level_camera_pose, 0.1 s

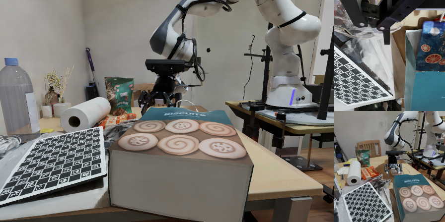R -39 133 554, -21 53 -82, 97 4 -22, 74. Camera 230, 0 21 98, 100 1 0
R490533389479553418597504478074

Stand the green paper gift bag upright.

R489536382476552418597509477050
